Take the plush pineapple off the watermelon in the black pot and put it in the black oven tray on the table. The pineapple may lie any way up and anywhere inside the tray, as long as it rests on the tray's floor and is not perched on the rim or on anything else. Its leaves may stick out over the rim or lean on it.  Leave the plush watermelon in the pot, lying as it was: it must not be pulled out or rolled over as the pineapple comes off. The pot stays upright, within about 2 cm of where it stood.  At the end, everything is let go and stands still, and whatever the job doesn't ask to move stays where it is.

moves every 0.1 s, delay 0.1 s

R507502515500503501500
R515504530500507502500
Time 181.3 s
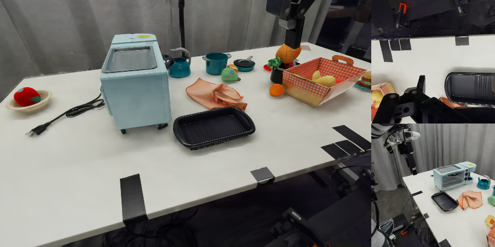C538 R546518313524597511405525481088e611444218

R525507551501512503500
R532510567501515503500
R535513576500516503500
R535514578500516503500
R533513579500516504500
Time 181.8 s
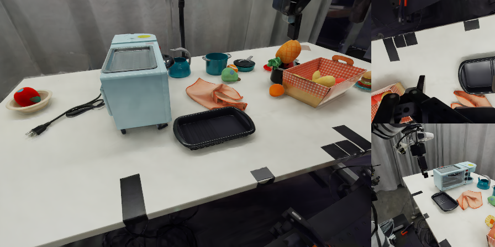C538 R555521331521597509402521497088e606441224

R532510580500516504500
R531509581500517504500
R531509582500517503500
R531510583500518503500
R531511584500518503500
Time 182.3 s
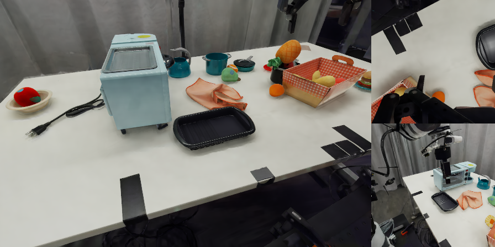C538 R568526357517598505403516517088e599434243

R532512585500518503500
R532512585500517503500
R533513585500517504500
R533514586501518504500
R534514586501518503500
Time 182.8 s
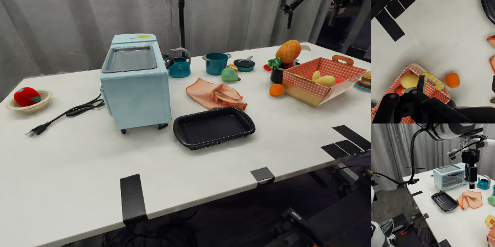C538 R580531383512599502408510537088e598433268

R534515586501518503500
R534516586501517503500
R535516587501517503500
R535518586500518503500
R535518585500518503500
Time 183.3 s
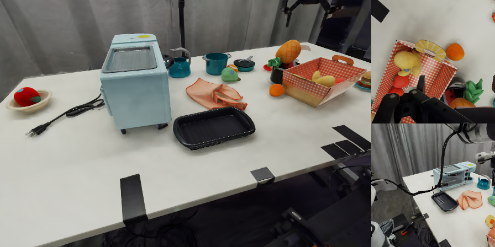C538 R592537410507600501417505556088e601440293

R535520583499518503500
R534521582499518504500
R533522580499518504500
R531523578499518505500
R524521567499513505500
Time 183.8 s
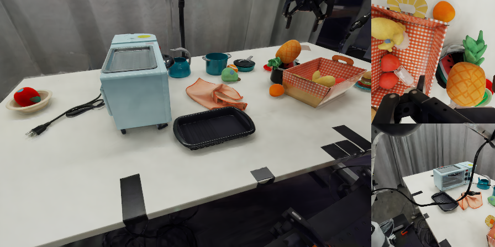C538 R605545437504600501431502572088e605456317

R519519557499509504500
R510511540499505503500
R504504526499504502500
R499498515500503502500
R497494509
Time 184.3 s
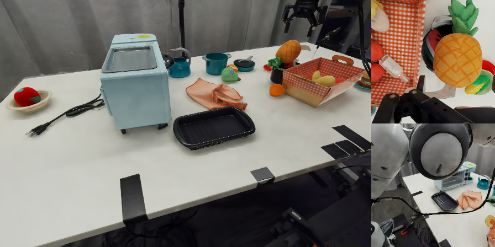C538 R611552452502600500437501578088e607475331

R496492505
R496493502
R497495503
R499497503
R501499502
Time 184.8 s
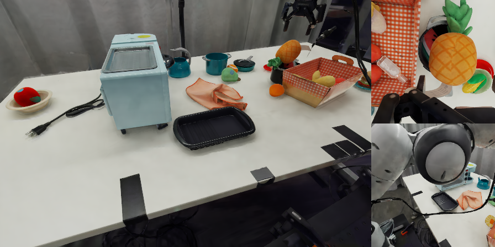C538 R610551453500600500438500579088e607478333

hold
hold
hold
hold
hold
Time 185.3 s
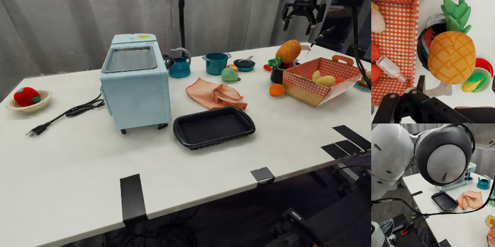C538 R610551454500600500439500579088e607479333

hold
R498505497500504500500
R496512495500508500500
R496520495500507500500
R497527495500505500500
R499531498
R500533499
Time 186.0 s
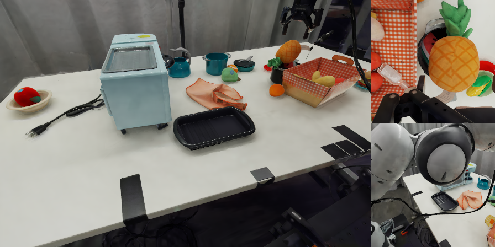C538 R609556453500600498444502583088e606479333

R501532500
R500530500
R500526501
R500522501
R499517501
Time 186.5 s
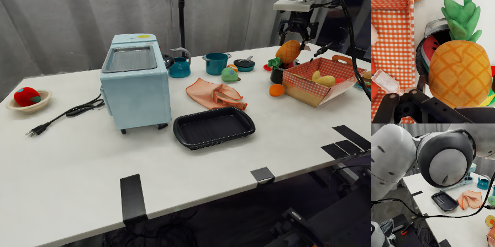C538 R610566452500600498445502583088e606481334

R499514501
R499511500
R500510500
R500508499
R500507499
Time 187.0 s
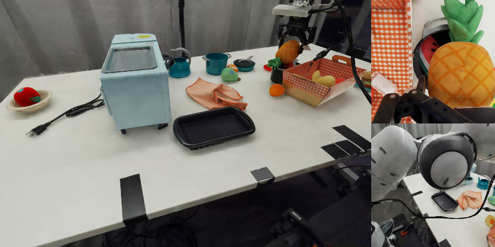C538 R610569453500600498445502583088e607482335

R500506499502500500460
R500505499502500500460
R500505499501500500460
R499505497501500500460
R499505497500499500460
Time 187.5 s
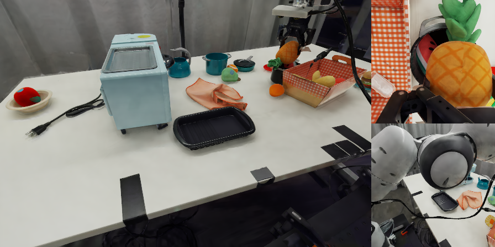C538 R610570453500600499445501583075e607482335

R499504496500500500460
R499504496
R499504496
R499503496
R499503496
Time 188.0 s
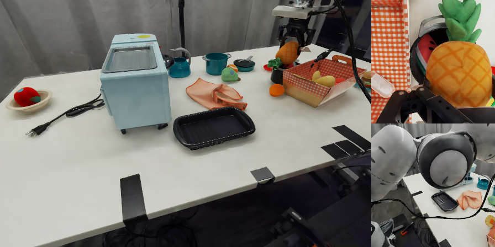C538 R610570453500600500445500583075e607481334

R499495496
R499487496
R498474495
R497461494
R494456490
R490455485
R490466486
R492478486
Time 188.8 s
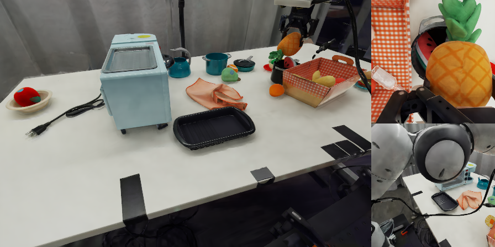C538 R609560454500600502445498583075e606477333

R495488488497499500490
R498494489497499500490
R499495490
R499493491
R499492492
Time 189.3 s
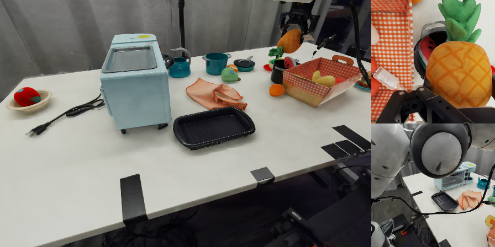C538 R608558452500600501445499583075e606475331

R499492494
R499495497
R499499499
hold
R499503501
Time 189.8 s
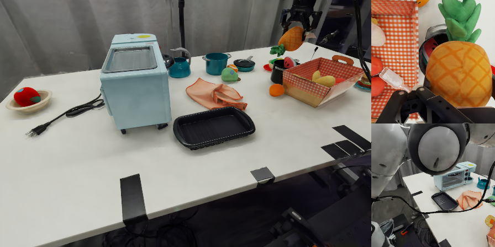C538 R607555450501600500445501583075e605473330

R500502501
R501501502
R501501503
R501501503
R501501503
R501501503
R501501503
R501501503
R501501503
R501501503
R501501503
R501500503
R501500503
R490500491
R478500479500501501490
R462500461
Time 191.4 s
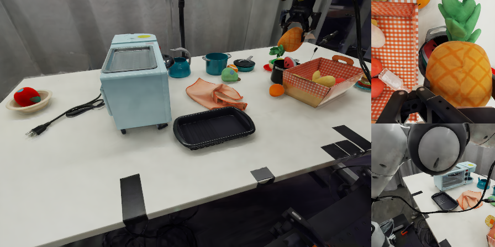C538 R606556450500600500444500583075e605472330

R451497444
R444494432499503500490
R442492424498504500490
R444492419498504501490
R447494418499504501490
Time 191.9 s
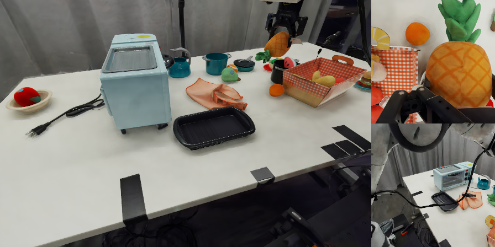C538 R587557437498600499443500582075e601460321

R449497419499505501490
R449498419499505502490
R449500420499505502490
R449501422500505503490
R450503424500506503490
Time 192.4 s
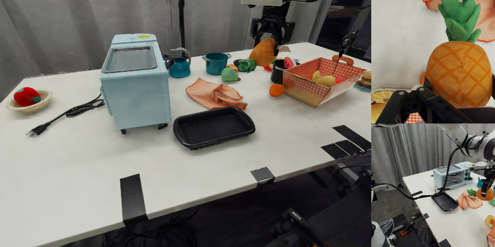C538 R566557413497600497443501582075e596448307

R450505425500506503490
R452508426499506502490
R452511427499506502490
R453517430500506502490
R455522432500506503490
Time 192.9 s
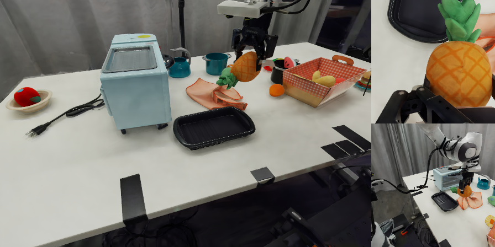C538 R545560390495600496443501582075e592441295

R460532438500506503490
R464539442499506502490
R474545454499506502490
R481549464500506501490
R490548476500505501490
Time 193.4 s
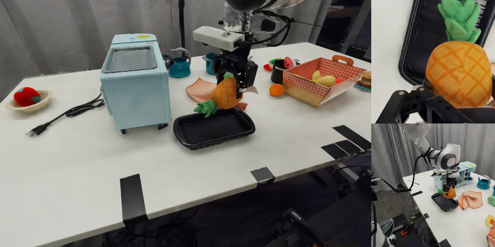C538 R529573371493600496444500583075e588441292

R496547484500505501490
R501539491500504500490
R504532495500504499490
R505520497500504499490
R506511498501504499490
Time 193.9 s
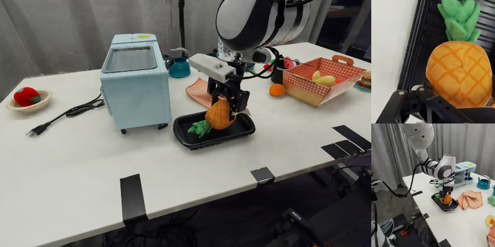C538 R525587366491599495445500584075e585444298

R506505499501503498490
R507502500501503498490
R507502499501503498490
R506502499501504498490
R505501499501503499490
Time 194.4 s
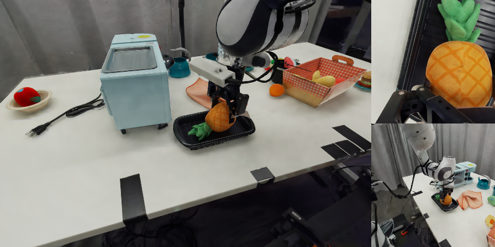C538 R526589366492600495446500584075e584445300

R504501498
R503500497
R503500497
R502499498
R501498499
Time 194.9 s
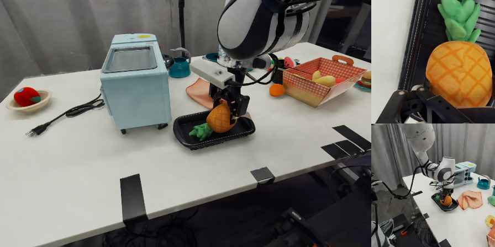C538 R527589366492600496448499585075e584445299

R501497499
R501497499
R501497499
R501498499
hold
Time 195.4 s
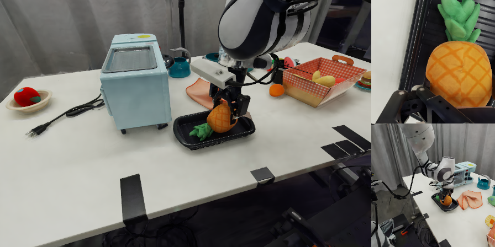C538 R527589366492600496448499585075e584445299

hold
hold
hold
hold
R499500500499500500514
R499500501499500500514
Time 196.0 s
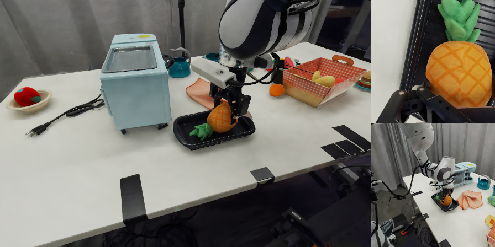C538 R527589365492600496448499585075e584445299

R499500500499500500514
R499500500499500500507
hold
hold
hold
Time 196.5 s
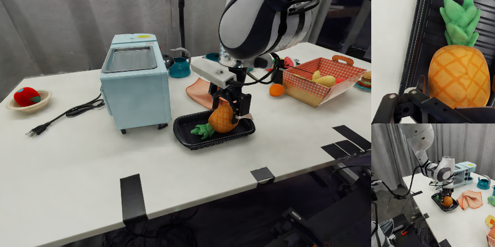C538 R527589365492600496448499585089e584445299

hold
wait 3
R499488501
R499476501
R499457500
R500442499
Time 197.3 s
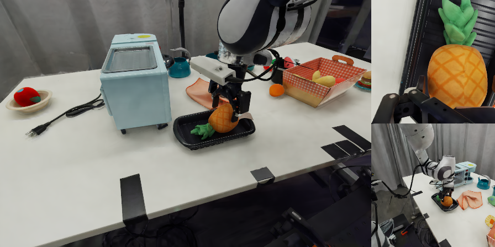C538 R527586366493600495449500586089e584444297

R501439498
R503442497
R504461497
R504480497
R504494497
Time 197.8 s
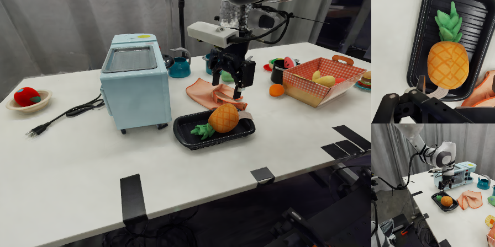C538 R526567366493600496449500586089e588438286

R503502498
R503504498
R503504498
R503504498
R502503499
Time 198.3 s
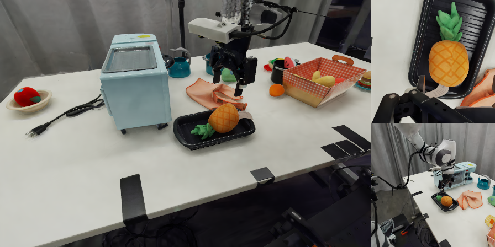C538 R527566366493600496448500586089e588438285

hold
hold
hold
hold
hold
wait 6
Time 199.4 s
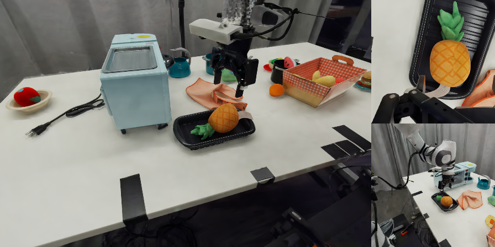C538 R527566366492600495448500585089e588438285

hold
hold
hold
hold
hold
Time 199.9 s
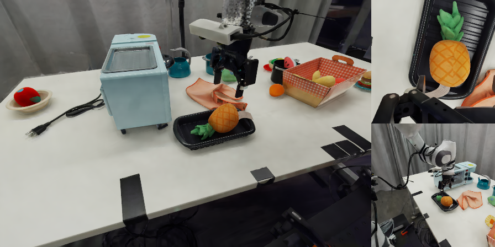C538 R527566366492600496448500585089e588438285

hold
hold
hold
hold
hold
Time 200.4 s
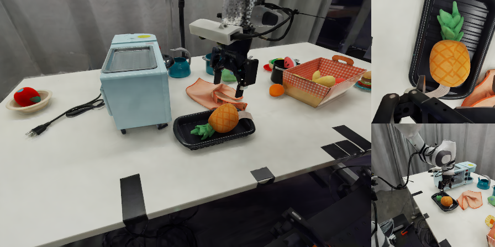C538 R527566366492600496448500585089e588438285

done
